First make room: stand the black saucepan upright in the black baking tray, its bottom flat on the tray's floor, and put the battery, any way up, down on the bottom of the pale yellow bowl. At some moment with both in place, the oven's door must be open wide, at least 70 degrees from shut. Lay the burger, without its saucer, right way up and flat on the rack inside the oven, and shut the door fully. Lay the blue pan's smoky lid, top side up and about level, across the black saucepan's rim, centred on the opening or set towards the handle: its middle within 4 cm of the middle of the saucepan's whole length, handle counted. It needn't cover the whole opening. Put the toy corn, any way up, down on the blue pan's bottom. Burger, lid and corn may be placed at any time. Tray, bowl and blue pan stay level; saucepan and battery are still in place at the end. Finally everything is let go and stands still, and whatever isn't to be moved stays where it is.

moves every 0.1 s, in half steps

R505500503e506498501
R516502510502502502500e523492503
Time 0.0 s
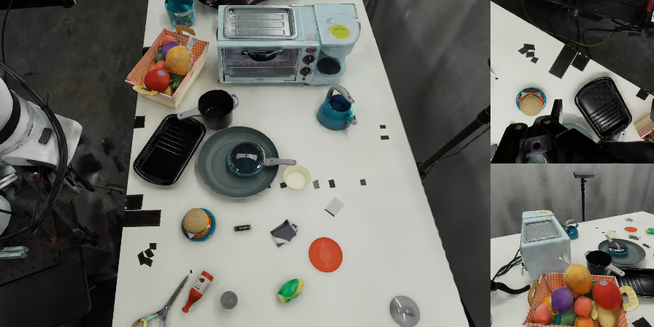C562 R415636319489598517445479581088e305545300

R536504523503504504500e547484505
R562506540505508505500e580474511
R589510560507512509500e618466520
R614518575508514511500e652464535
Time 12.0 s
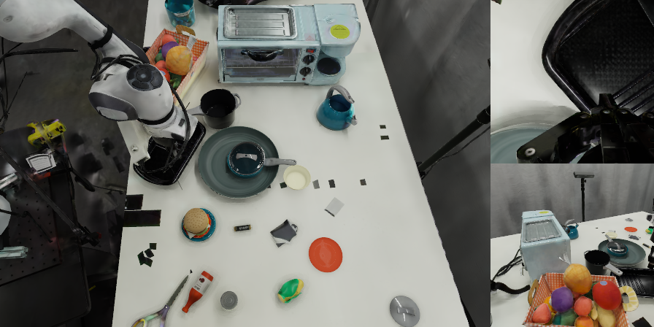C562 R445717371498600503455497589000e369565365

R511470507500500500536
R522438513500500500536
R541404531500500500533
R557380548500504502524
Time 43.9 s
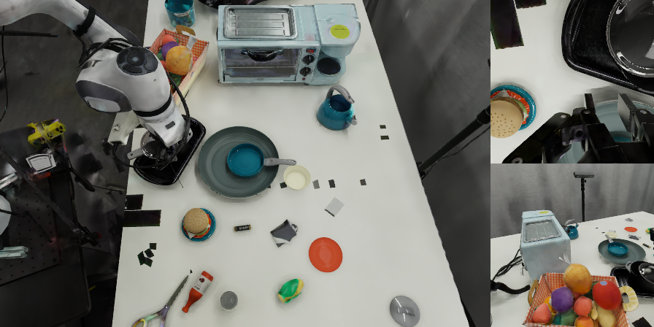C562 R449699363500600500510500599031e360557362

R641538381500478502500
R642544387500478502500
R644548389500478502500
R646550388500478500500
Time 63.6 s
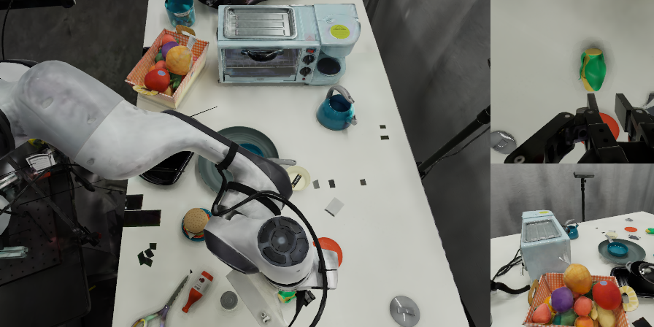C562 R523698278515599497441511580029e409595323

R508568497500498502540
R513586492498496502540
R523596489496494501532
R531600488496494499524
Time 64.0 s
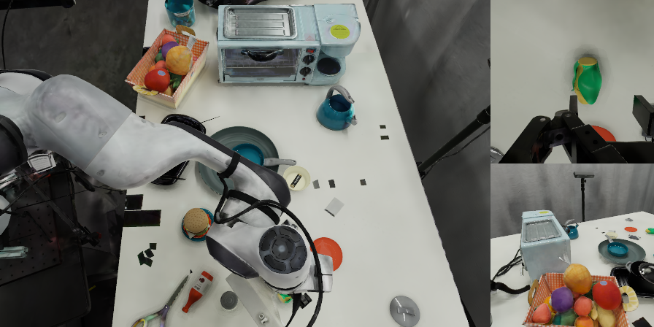C562 R521706278512599499441508580059e410598322

R535602489495494497515
R537604489495494497506
R537594491495496497500
R537584491497496494500
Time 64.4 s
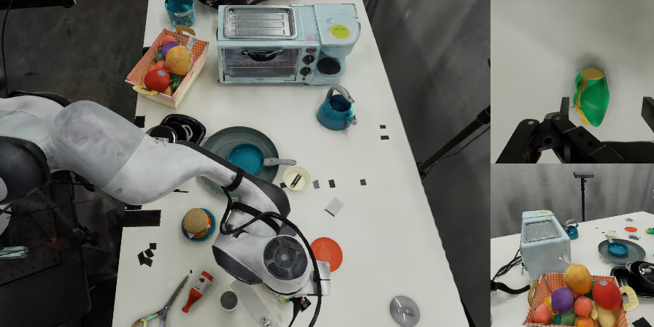C562 R523720277510599498439508579074e413610318

R535568493497498494500
R532554496497498494500
R528536498
R524526501
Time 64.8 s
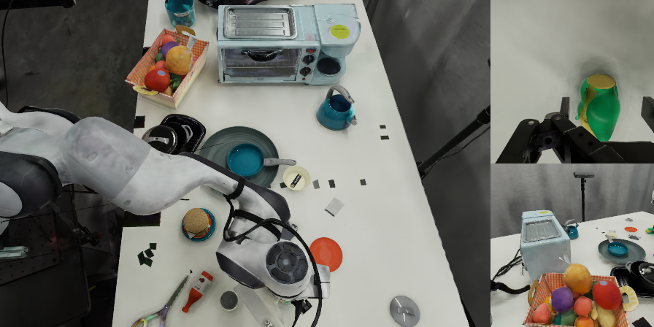C562 R524726276511599498439508578074e413617316

R522518501
R518516501
R516516500
R514516500
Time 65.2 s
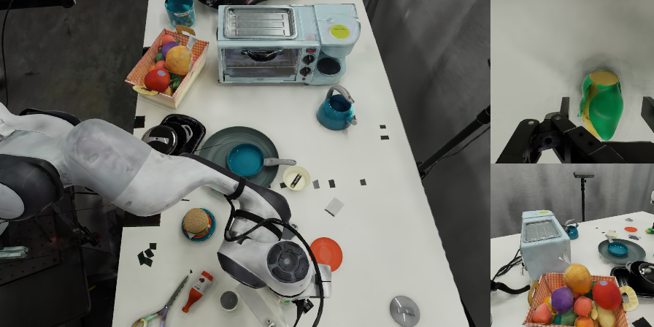C562 R526727277512599498438509578074e413618316

R512516500
R510512501
R508506499
R506500499
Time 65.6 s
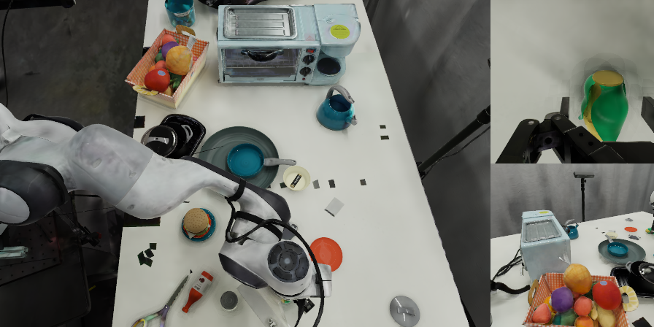C562 R527729277512599497438510578074e413621315

R504496499
R500494500
R498496500
R496498501
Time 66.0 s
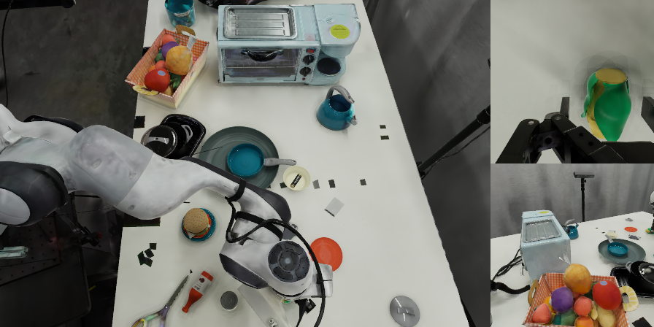C562 R527729276513599497438511578074e413621315

hold
R496498501
R496498501
R496500503
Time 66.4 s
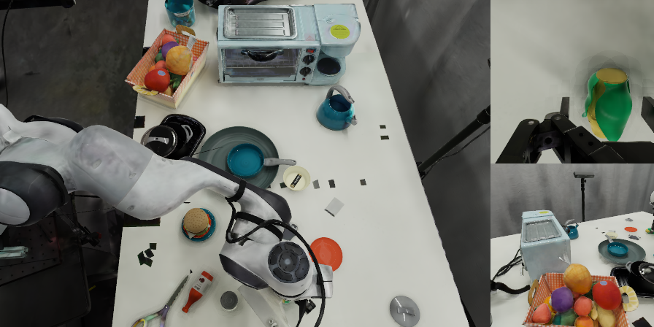C562 R527729276513599497439511578074e413621315

R496500503
R496500503
R496500503
R496500503
R496500501
R496498501
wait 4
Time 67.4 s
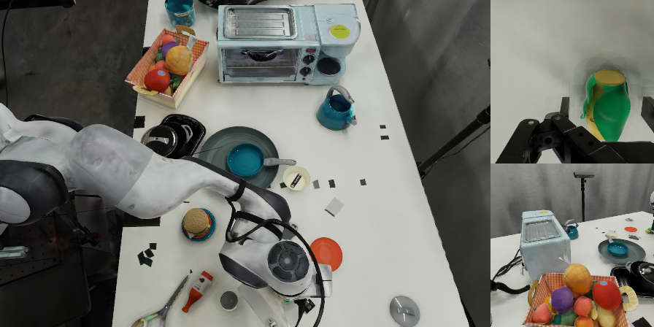C562 R527729276513599497439511578074e413621315

R498496500502500500460
R498496502502500500460
R500498502502500500460
R500498502500500500460
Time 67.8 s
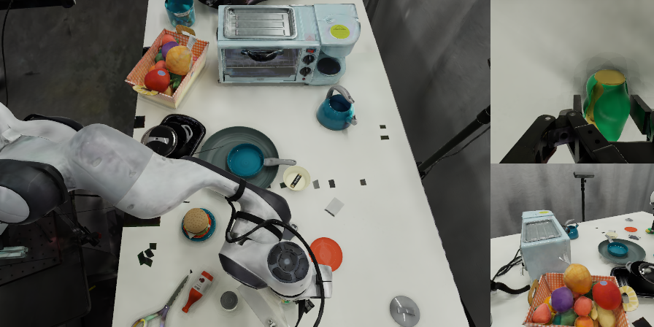C562 R527728276513599497439510579048e413621315

R500500502500500500460
R498502502500500500460
R498502502500500500461
R500502500500500500461
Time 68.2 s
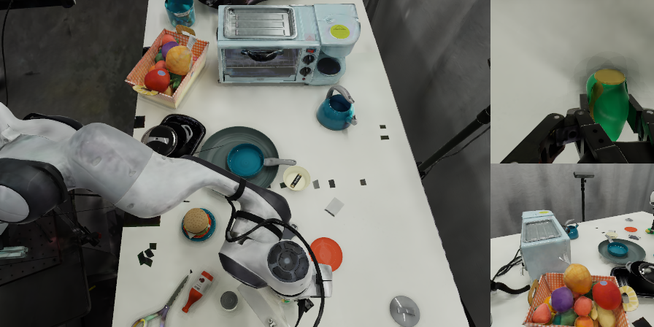C562 R527728277513599497439510579040e413620315

R500502500500500500461
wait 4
R494468501
R488434502
R478400519
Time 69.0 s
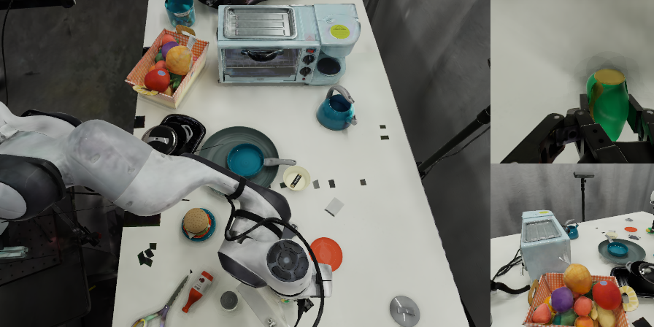C562 R527725277513599497439511578040e413617317

R469374535
R458392575
R447418609501500504490
R437456642
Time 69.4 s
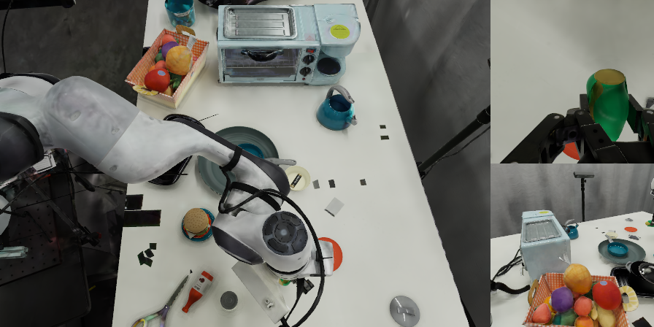C562 R524711288513599498438510578040e411602326

R434482661
R433492667499504504490
R436494665499506504490
R440488660498506502490
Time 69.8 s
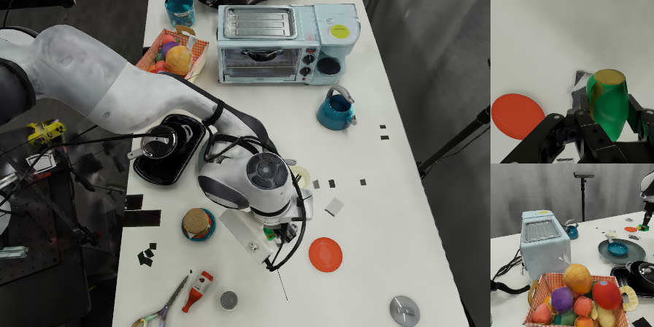C562 R515711316511599499436507576040e405593341

R445484655498508502490
R449482655498508500490
R451482656498508500490
R453482656496506501490
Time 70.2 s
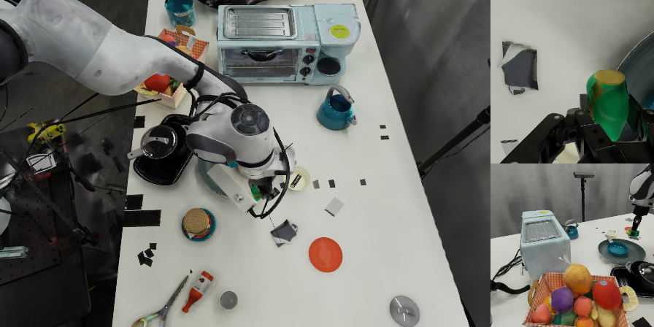C562 R508711340509600500436506577040e399589352

R455484656496506501490
R463490641494506501490
R469498624494506501490
R483522577494506499490
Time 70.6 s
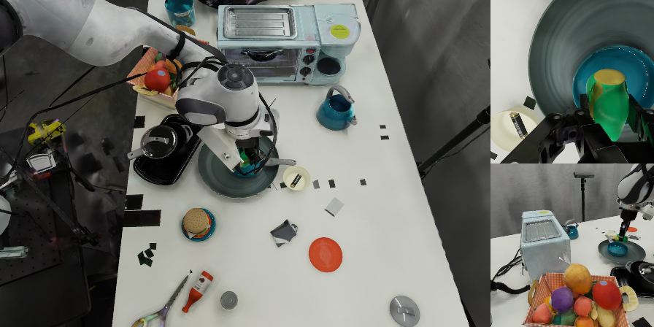C562 R500711366508600501436504577040e392588362

R495546539494506499490
R507564503494506499490
R514572486493506497490
R518562485495506497490
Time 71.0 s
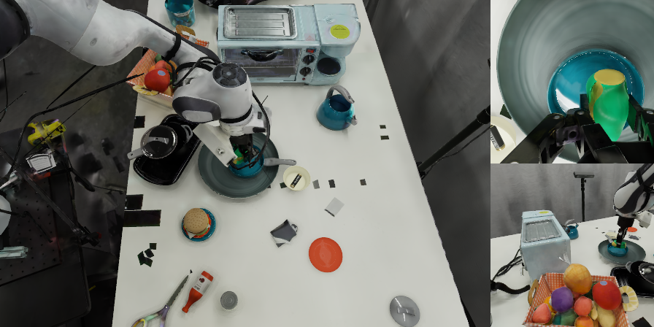C562 R496719371507600499436505577040e391591365

R521548491497506496490
R524530497499506496490
R527518502499506496490
R529510504501506496490
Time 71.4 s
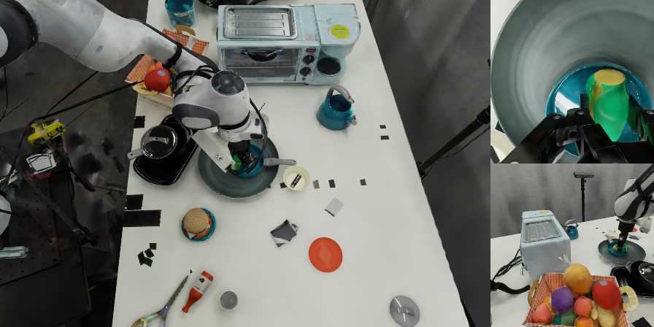C562 R494724370506600498436506577040e392593366

R531506504501506496490
R531506504501504496490
R531506504501504496490
R531506504501504496490
R531506504501504496490
R527506502501504496490
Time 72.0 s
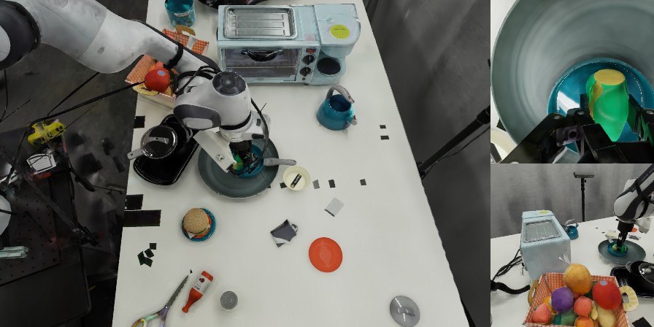C562 R496724370507600498437506578040e393594366

R521504503
R512502502
R505500503
hold
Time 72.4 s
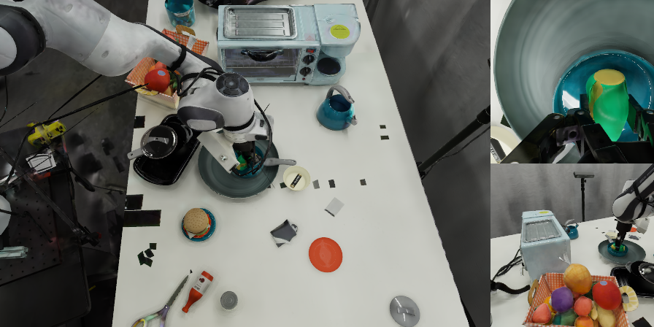C562 R499725370508600498438506578040e394596365

R496498503
R496498501
R496498499
R496498499
R496498499
R496498499
R496498499
R496498499
R496498499
R496498499
R496498499
R496498499
R496498499
R496498499
R496498499500500500515
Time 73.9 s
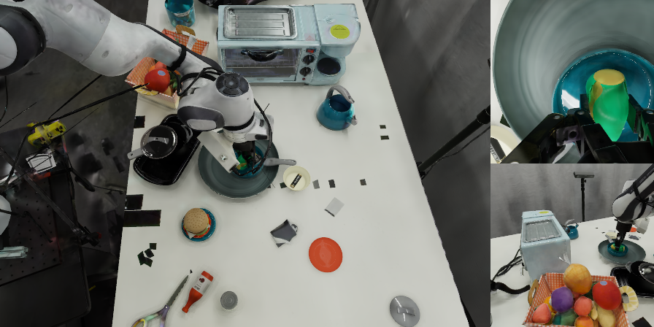C562 R499725370509600498438506578040e394596365

R496498499500500500515
R496498499500500500515
R498496500500500500509
R500494502
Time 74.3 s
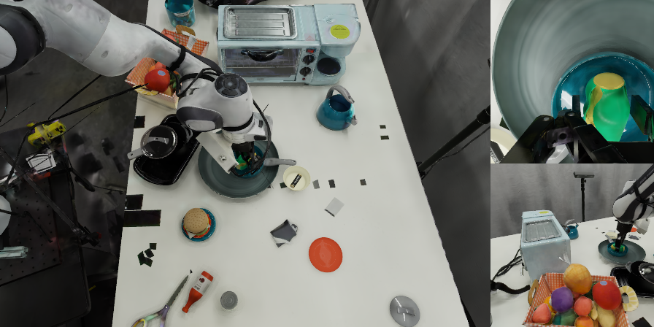C562 R498725370508600498438507578055e394596365

R502494502
R502496502
hold
hold
